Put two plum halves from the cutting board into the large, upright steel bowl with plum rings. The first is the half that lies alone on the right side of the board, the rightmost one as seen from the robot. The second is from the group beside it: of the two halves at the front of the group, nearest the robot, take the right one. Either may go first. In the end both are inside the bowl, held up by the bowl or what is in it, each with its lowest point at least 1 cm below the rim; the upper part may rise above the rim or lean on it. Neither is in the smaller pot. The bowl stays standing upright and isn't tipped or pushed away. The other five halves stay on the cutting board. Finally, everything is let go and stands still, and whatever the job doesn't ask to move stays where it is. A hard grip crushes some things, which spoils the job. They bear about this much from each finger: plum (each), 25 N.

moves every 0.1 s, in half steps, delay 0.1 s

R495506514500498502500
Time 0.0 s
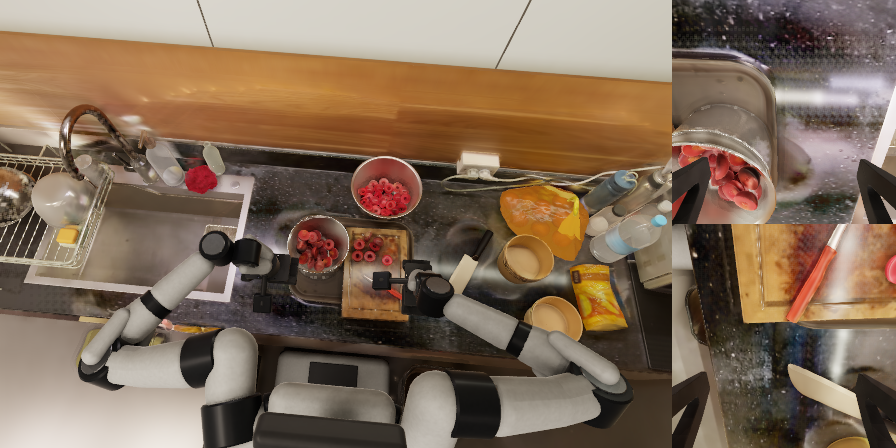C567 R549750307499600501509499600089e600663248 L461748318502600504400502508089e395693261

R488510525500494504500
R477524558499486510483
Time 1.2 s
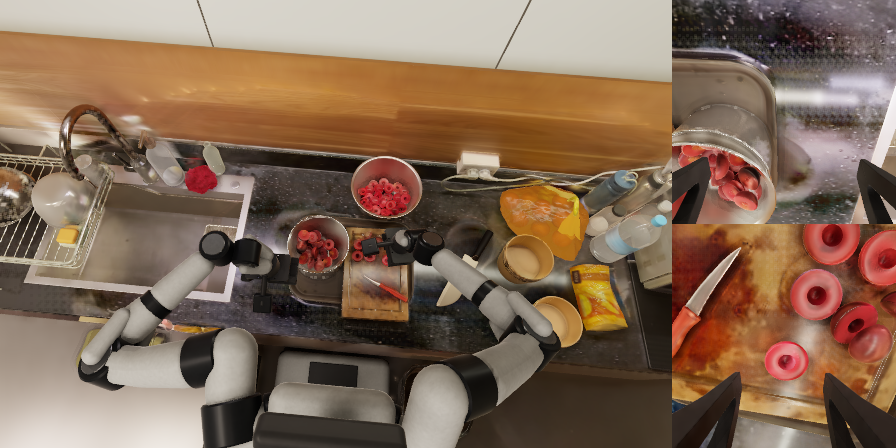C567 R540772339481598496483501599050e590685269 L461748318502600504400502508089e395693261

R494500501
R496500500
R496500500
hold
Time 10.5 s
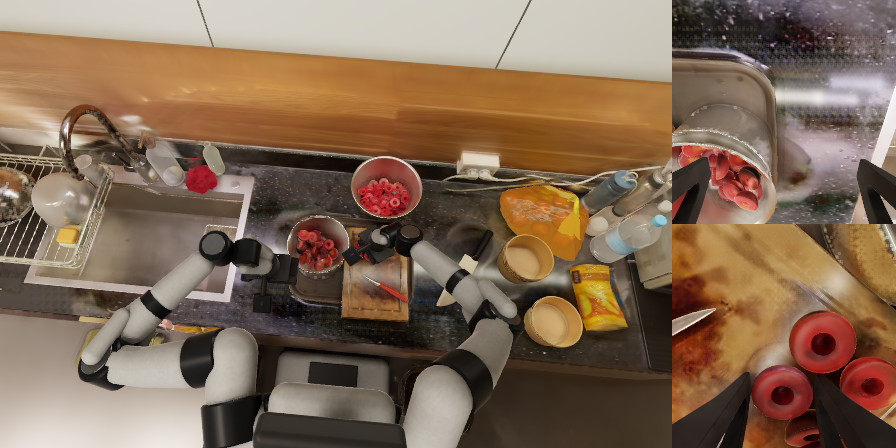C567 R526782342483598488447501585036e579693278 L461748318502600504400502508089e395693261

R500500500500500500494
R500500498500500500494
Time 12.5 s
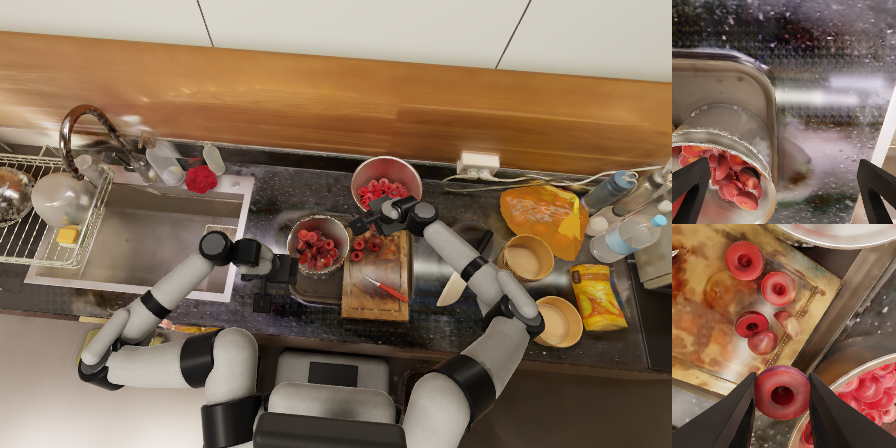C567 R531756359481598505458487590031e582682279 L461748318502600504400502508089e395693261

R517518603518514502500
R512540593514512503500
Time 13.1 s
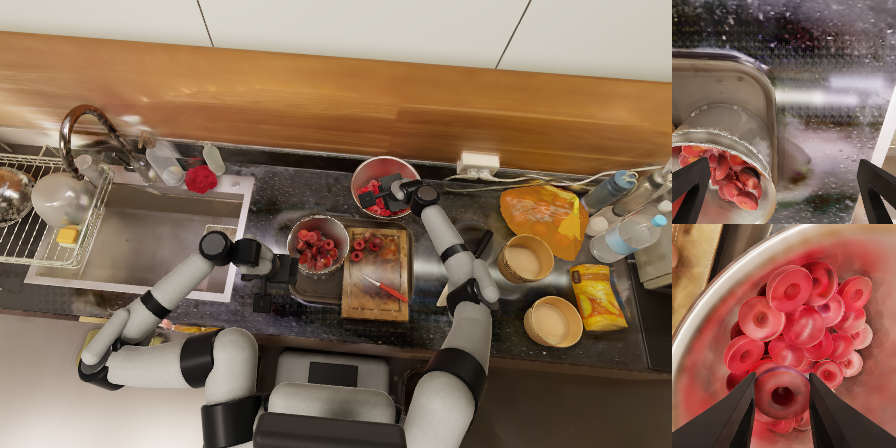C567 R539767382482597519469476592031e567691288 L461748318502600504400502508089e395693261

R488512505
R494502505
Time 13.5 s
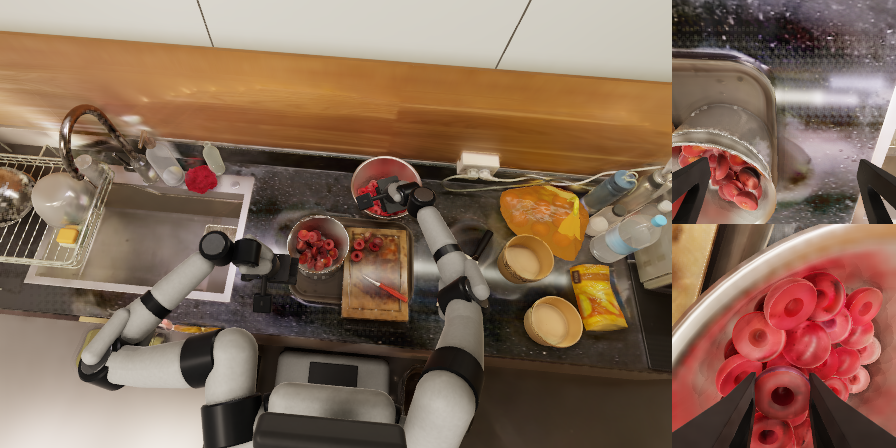C567 R537771383482596519469476592031e564692289 L461748318502600504400502508089e395693261

hold
R498496502
hold
R498498500502500500514
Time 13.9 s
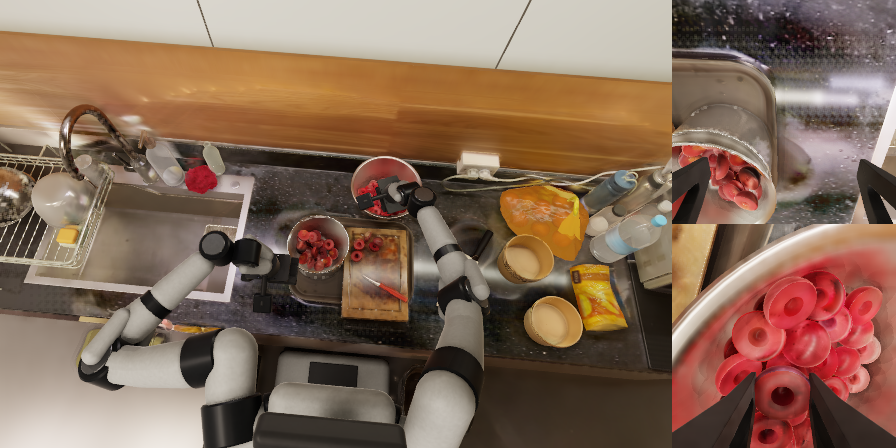C567 R537771383481596519469476592031e564692289 L461748318502600504400502508089e395693261

R498500500502500500514
R498498500500500500510
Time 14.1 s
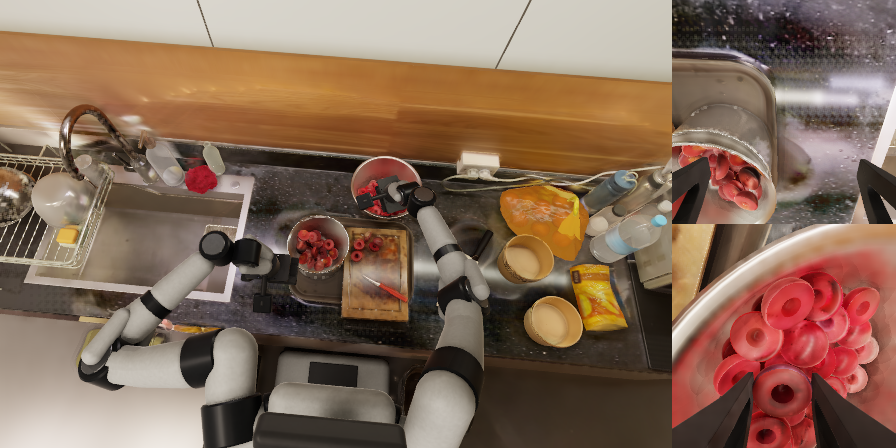C567 R536770384481596520469474591043e564692289 L461748318502600504400502508089e395693261

hold
hold
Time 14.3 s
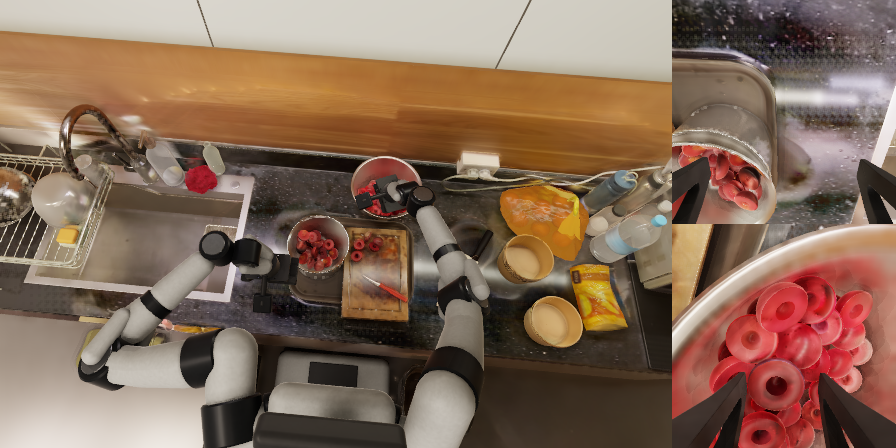C567 R536770384481596520469474591044e564692289 L461748318502600504400502508089e395693261

R504502500
hold
R504486496
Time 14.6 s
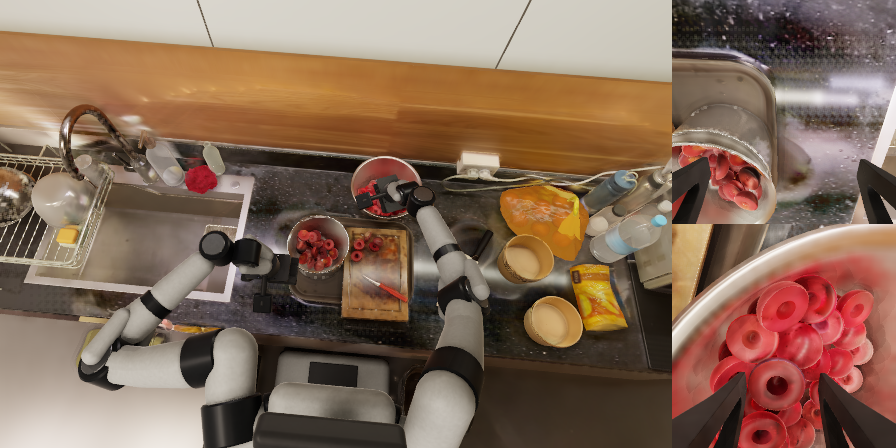C567 R537770383481596520469475592044e564692289 L461748318502600504400502508089e395693261

R506470495
R511432483502498500509
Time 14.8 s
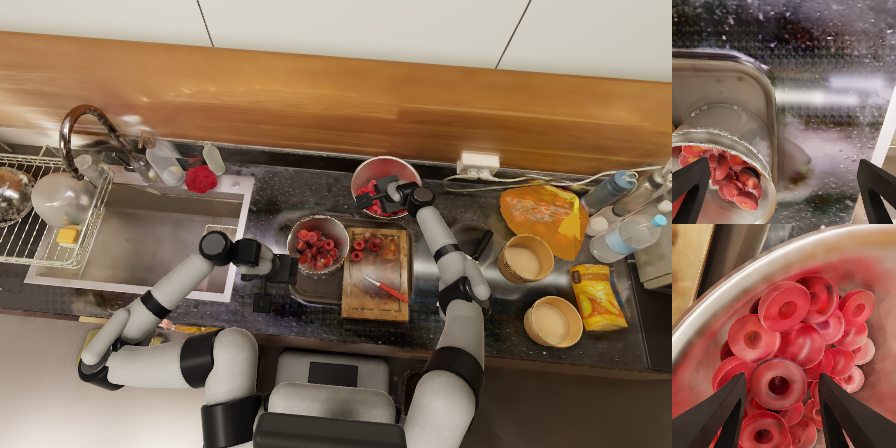C567 R536769383481596520469475592044e565692289 L461748318502600504400502508089e395693261

R524406472502500500509
R532402451500502498514
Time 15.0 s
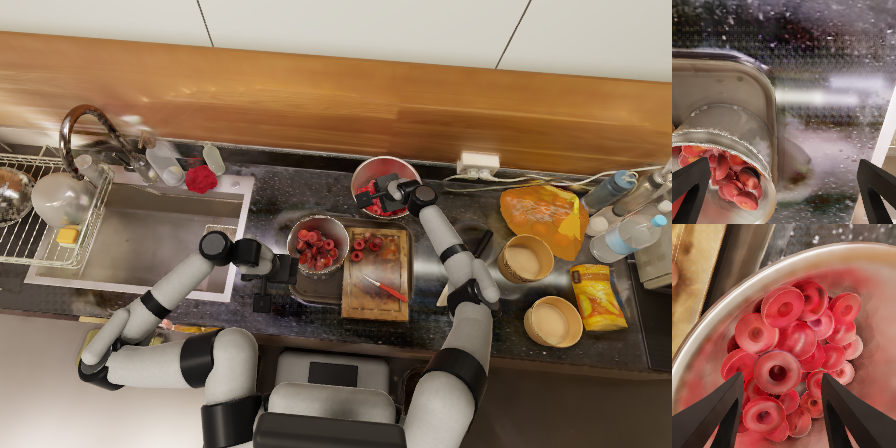C567 R535762381480596520468474591050e570689287 L461748318502600504400502508089e395693261

R538412436500502498510
R529446443500500498506
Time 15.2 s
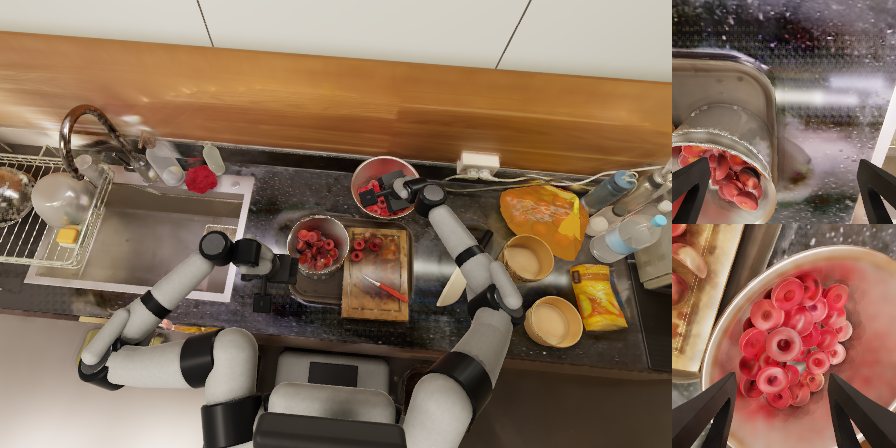C567 R538749375480596521468473591060e580682281 L461748318502600504400502508089e395693261

R524472460
R514492479
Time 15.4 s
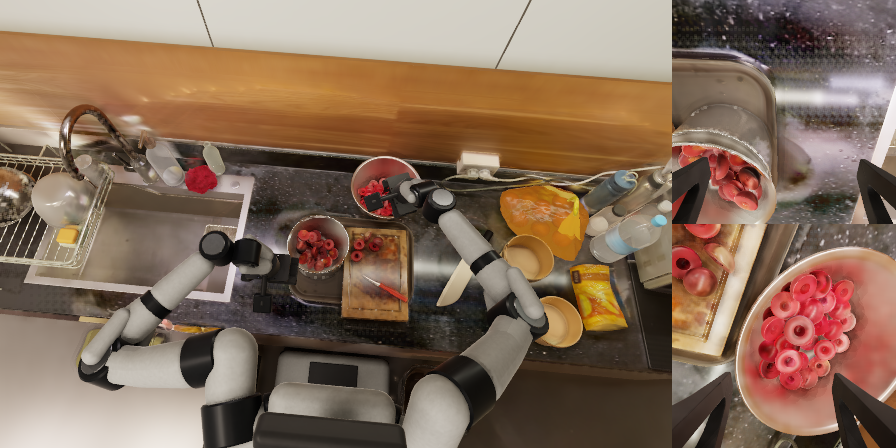C567 R541747371481596522468473591061e584679278 L461748318502600504400502508089e395693261

R497498488
hold
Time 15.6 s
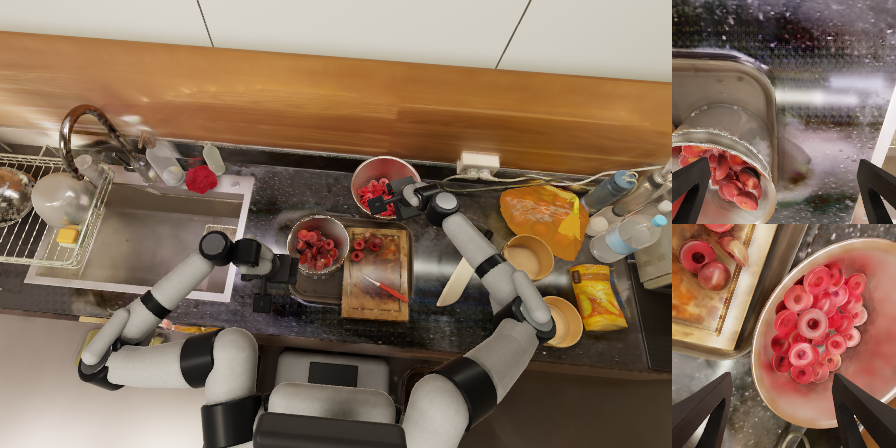C567 R542747369481596521469474591061e585678276 L461748318502600504400502508089e395693261

R496496500
R494496499
R496498500
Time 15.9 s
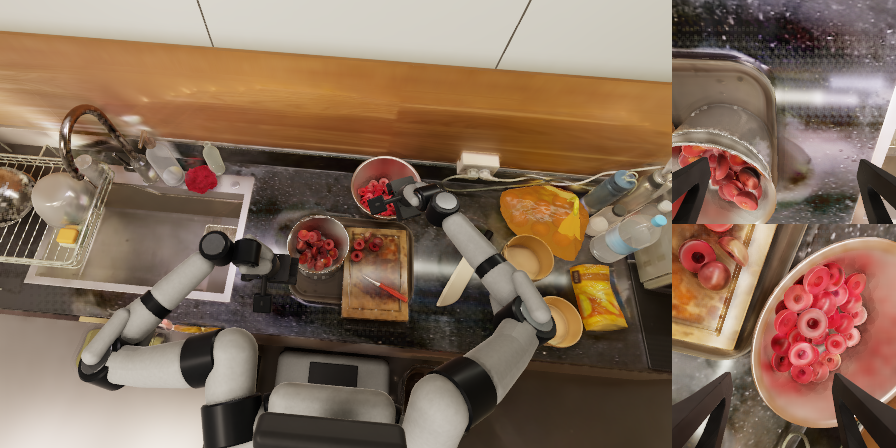C567 R542746369481596521469474591061e585678276 L461748318502600504400502508089e395693261

hold
hold
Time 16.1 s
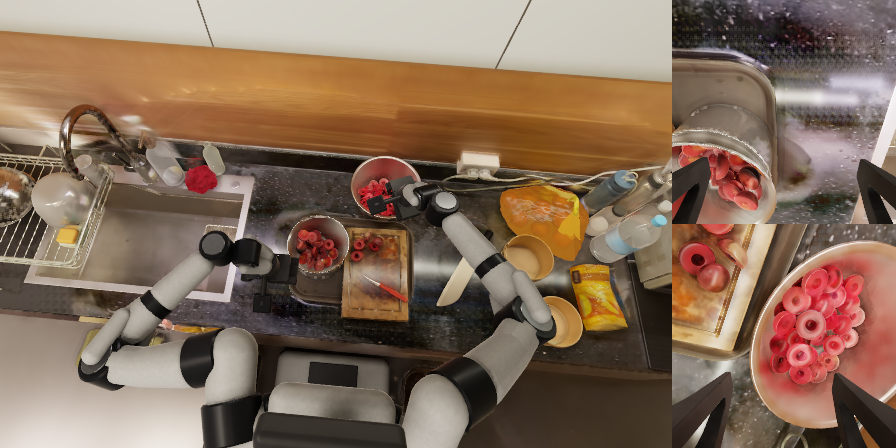C567 R542746369481596521469474591061e585678276 L461748318502600504400502508089e395693261

hold
hold
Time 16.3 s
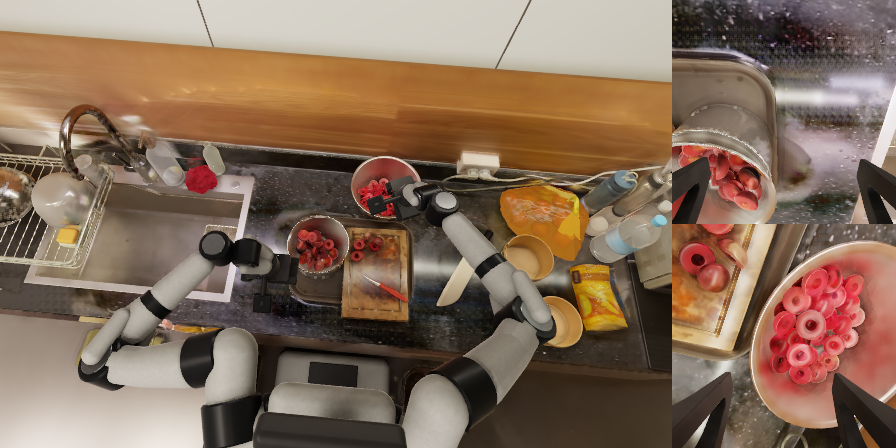C567 R542746369481596521469474591061e585678276 L461748318502600504400502508089e395693261

hold
hold
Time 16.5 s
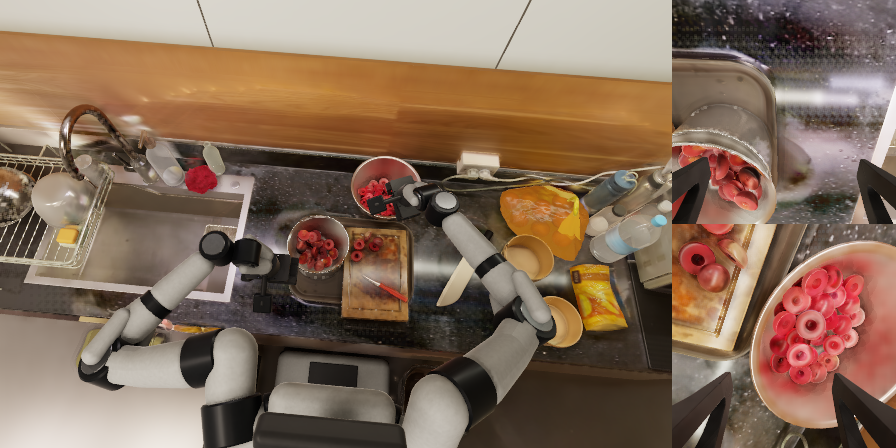C567 R542746369481596521469474591061e585678276 L461748318502600504400502508089e395693261

hold
hold
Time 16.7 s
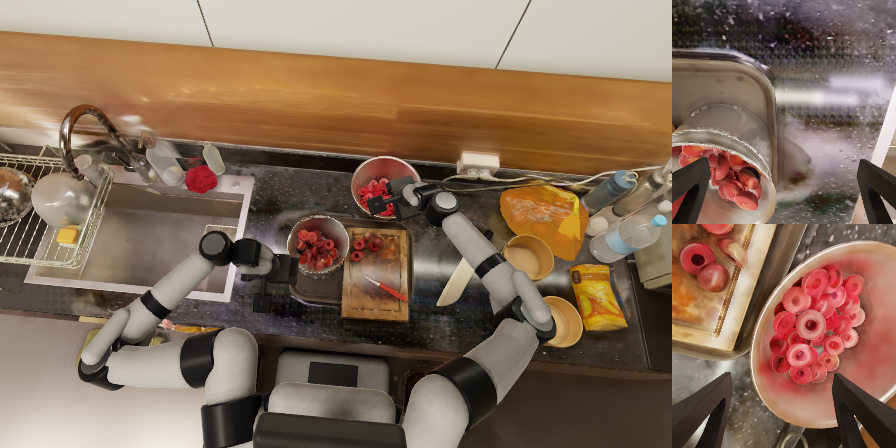C567 R542746369481596521469474591061e585678276 L461748318502600504400502508089e395693261

hold
hold
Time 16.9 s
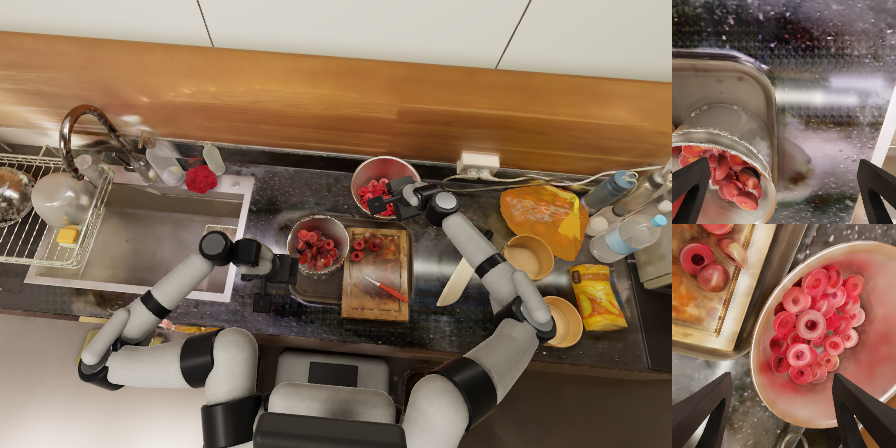C567 R542746369481596521469474591061e585678276 L461748318502600504400502508089e395693261

hold
hold
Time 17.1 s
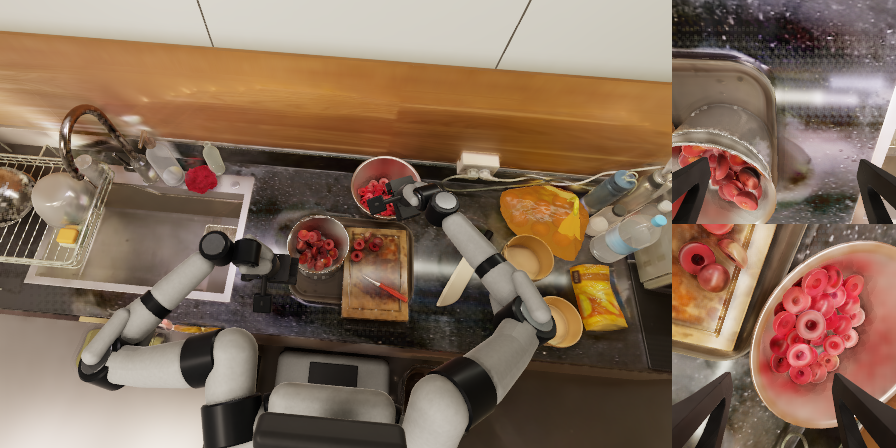C567 R542746369481596521469474591061e585678276 L461748318502600504400502508089e395693261

hold
hold
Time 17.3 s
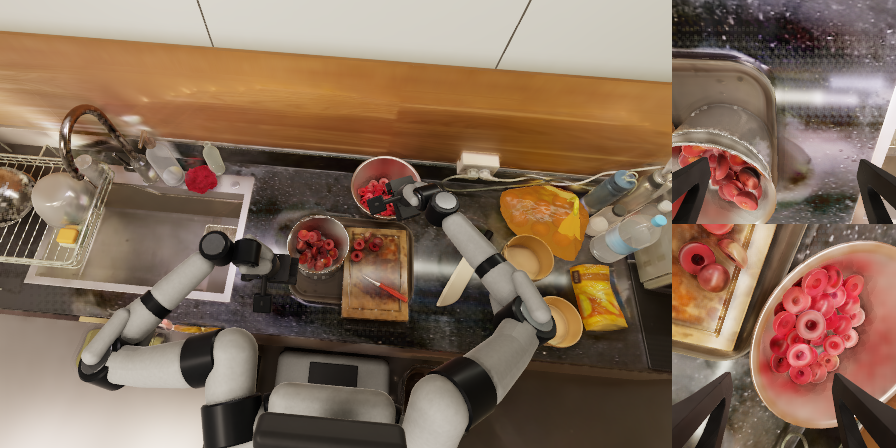C567 R542746369481596521469474591061e585678276 L461748318502600504400502508089e395693261

done
